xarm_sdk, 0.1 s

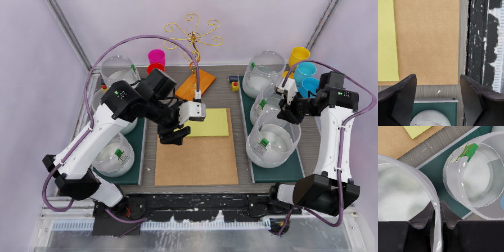R 267 -302 256, 46 54 -71, 82 -56 11, 8. L 161 47 324, 0 -63 -78, -100 -1 1, 54. Camera -169 8 955, 49 2 -87, -1 -100 -2
right.set_servo_cartesian([266.7, -302.1, 255.7, 171.1, -44.4, 61.9])
right.set_gripper_position(73)
left.set_servo_cartesian([161.0, 47.3, 323.6, 179.6, -38.8, -89.3])
left.set_gripper_position(512)

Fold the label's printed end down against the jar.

right.set_servo_cartesian([267.3, -366.2, 236.2, 170.6, -44.4, 53.9])
right.set_gripper_position(0)
left.set_servo_cartesian([162.3, 45.4, 321.6, 179.2, -38.4, -89.3])
